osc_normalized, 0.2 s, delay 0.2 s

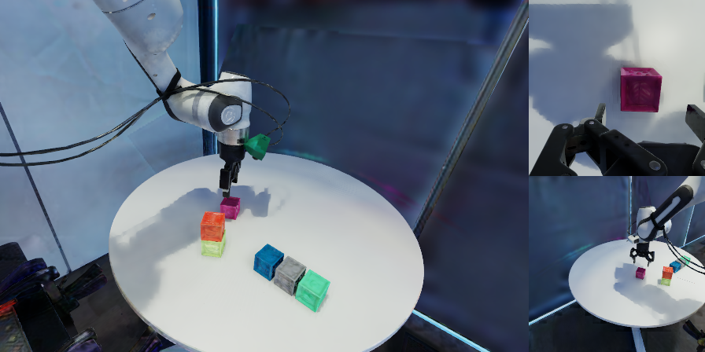R 667 34 97, 0 2 -100, -88 -47 -1, 88. Camera 189 -421 509, 73 50 -47, 60 -79 9

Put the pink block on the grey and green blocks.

[0.001, -0.005, 0.001, 0.000, 0.000, 0.000, -1.00]
